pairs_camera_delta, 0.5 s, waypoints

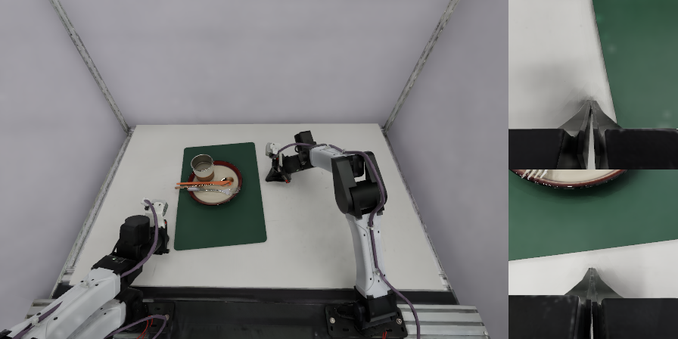R 52 33 964, -88 26 39, 4 -78 62, 0. L -283 215 830, 9 -21 97, 99 7 -8, 0. Camera 796, -2 -62 -78

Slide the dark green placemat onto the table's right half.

R: position x=-7 y=+15 z=+9 rotation rx=-0.9 ry=-2.5 rz=+0.3 | L: position x=+1 y=+8 z=+7 rotation rx=-0.5 ry=-0.2 rz=-0.5
